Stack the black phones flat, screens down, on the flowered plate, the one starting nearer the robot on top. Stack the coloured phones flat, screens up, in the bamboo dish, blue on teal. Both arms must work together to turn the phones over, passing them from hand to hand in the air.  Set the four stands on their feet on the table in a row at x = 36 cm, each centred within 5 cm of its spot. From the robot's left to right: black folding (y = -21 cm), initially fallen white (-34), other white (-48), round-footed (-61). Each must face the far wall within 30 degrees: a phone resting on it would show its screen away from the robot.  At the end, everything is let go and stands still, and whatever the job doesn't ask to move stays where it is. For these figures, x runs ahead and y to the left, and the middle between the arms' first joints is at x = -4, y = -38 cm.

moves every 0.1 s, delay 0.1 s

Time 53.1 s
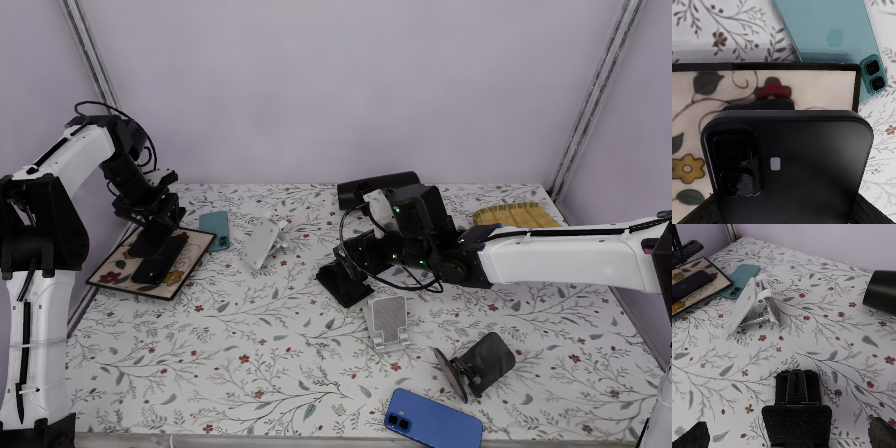C540 R504624388445549567580508560093 L395645422511599511597492476072

R501516497503501495500 L486529486489502511490
R500517496502500496500 L491520486491502507490
R500519496502500496500 L495519486492502505490
R500518496502500496500 L497519487493502504490
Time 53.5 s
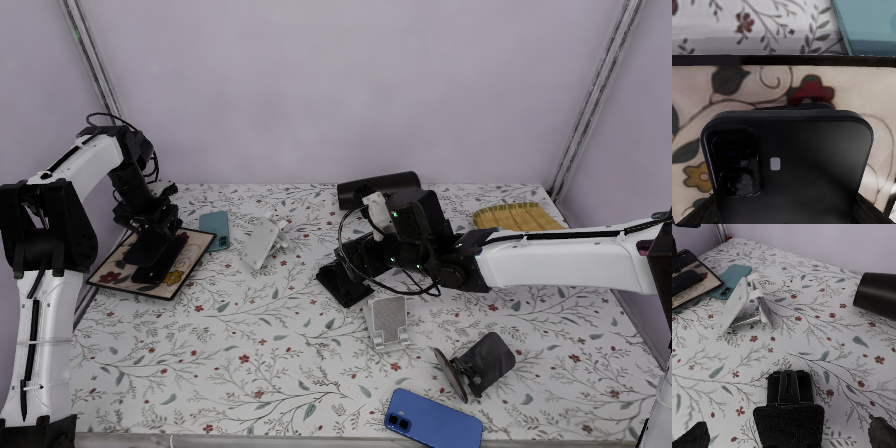C540 R505625388447549570581505558093 L392651422504600507597498477072

R500516496501499496500 L498518487493502503490
R499514496501499497500 L498516487493502503490
R500512496501498497500 L499512489494502503490
R500511496501499497500 L499513489494502503490
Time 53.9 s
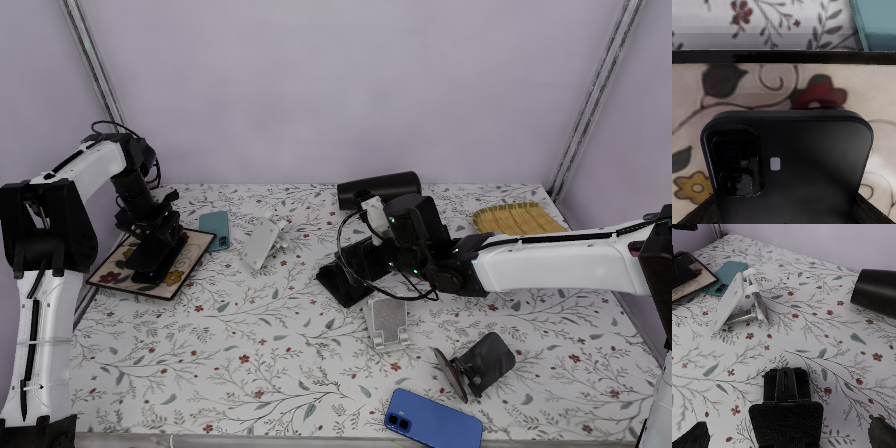C540 R505627388449548571582503557093 L391655422503600506597498477072

R500513496500498497500 L499516487493502503490
R499513496500498497500 L500517486493502503490
R499513495500498497500 L500515486493502503490
R499513495500498497500 L500511487493502502490
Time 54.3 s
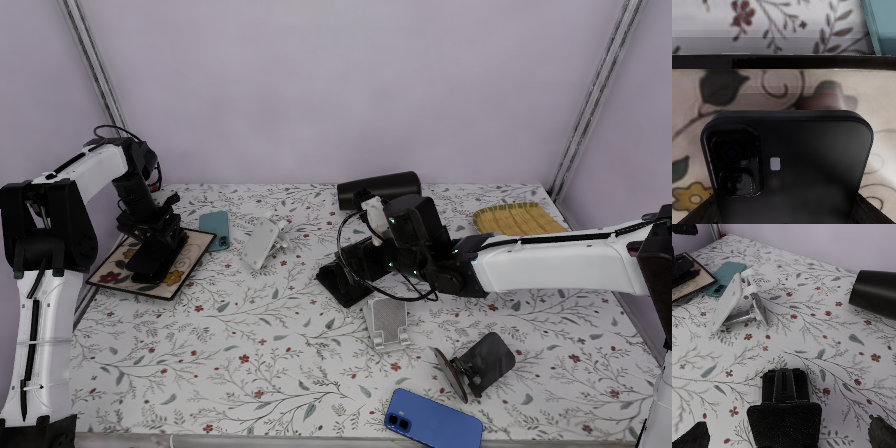C540 R505627388449549571582503557093 L391658422502600506597499477072

R499511495500498497500 L501507488494502502490
R499511495500498498500 L501507488494502502490
R500511495 L501507488494502502490
R500507497 L501507488494502502490
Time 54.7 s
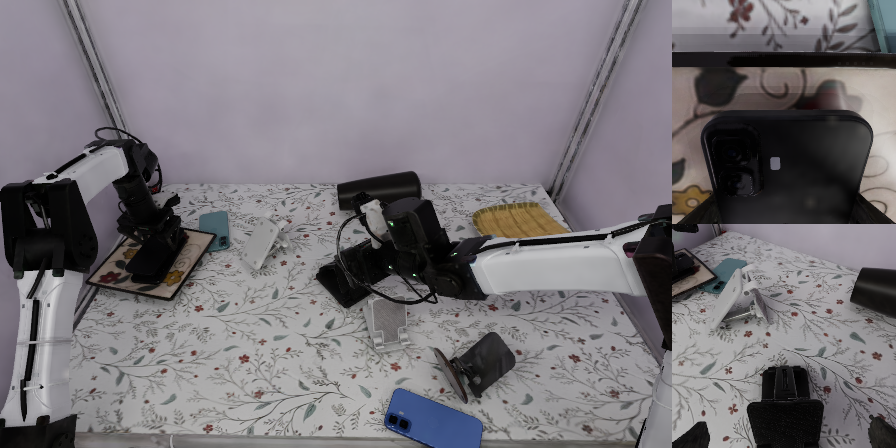C540 R505630387449549571582502558093 L391658422502600506597499477072

R499502499 L501507488494502502490
R499498500 L501507488494502502490
R499497500 L501506489495501501490
R499498500 L501505492496501501490
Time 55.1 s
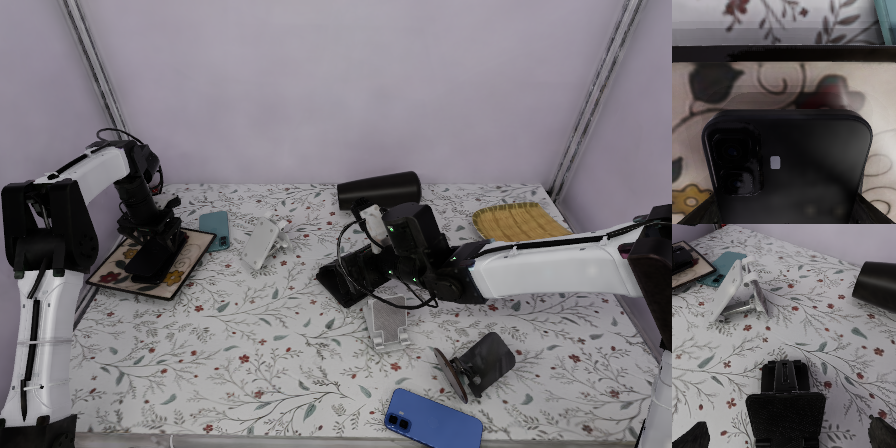C540 R505630387449550570581501558093 L391659421501600504597500476072

L500503495
L500502496
L500502496
L501502497
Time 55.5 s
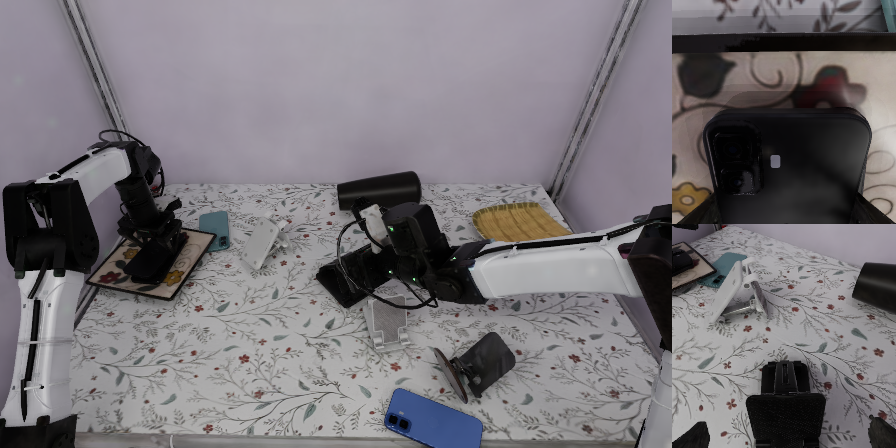C540 R505630387449549571581501558093 L391659420500600502597501475072

L501502498
L501502498
R496509504 L501501498499499499524
R493518508500498500500 L501501498499499499524
